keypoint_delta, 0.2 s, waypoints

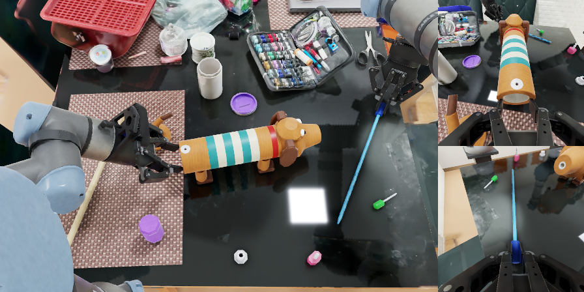R 385 840 560, -30 74 -60, -89 0 45, 16. L -112 777 392, 70 70 13, 18 0 -98, 51. Camera 854, -2 88 48, 100 2 0

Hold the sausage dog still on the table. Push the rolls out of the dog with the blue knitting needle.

R501493500486500508514500494 L499500500501500495500500504
